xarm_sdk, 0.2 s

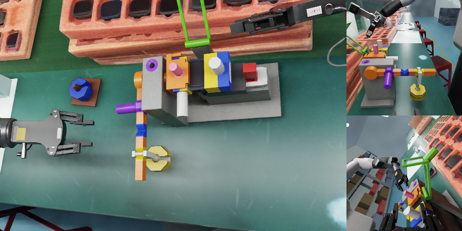R 397 -116 216, -13 99 -8, 55 1 -83, 39. L 243 196 129, 7 -94 -35, -100 -7 1, 35. Camera 149 -197 696, 21 34 -92, 8 -94 -34
right.set_servo_cartesian([396.9, -116.0, 216.0, -95.3, -33.1, 10.5])
right.set_gripper_position(467)
left.set_servo_cartesian([242.6, 195.8, 129.3, 178.7, -69.7, -84.5])
left.set_gripper_position(417)

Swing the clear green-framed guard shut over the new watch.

right.set_servo_cartesian([429.3, -103.1, 217.1, -93.2, -24.2, 8.0])
right.set_gripper_position(477)
left.set_servo_cartesian([276.2, 170.5, 144.8, 180.1, -74.2, -85.8])
left.set_gripper_position(359)
